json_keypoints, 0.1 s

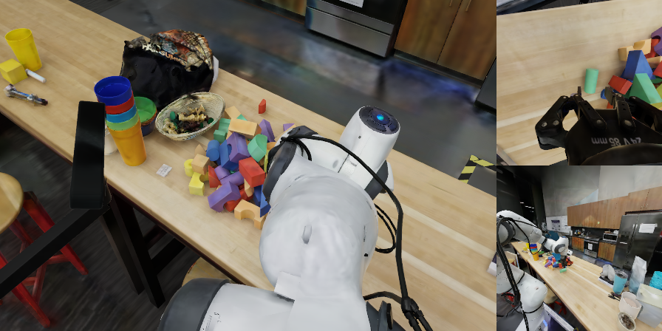R 386 73 101, 7 18 -98, 42 89 19, 54. Camera -187 -7 873, 61 29 -74, 42 -91 0
{"arm": {"points": [377.0, 52.3, 218.9, 370.3, 40.3, 94.0, 401.3, 106.4, 108.2]}}

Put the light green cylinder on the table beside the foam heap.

{"arm": {"points": [377.1, 56.6, 208.5, 371.8, 47.3, 83.2, 406.3, 112.1, 99.5]}}
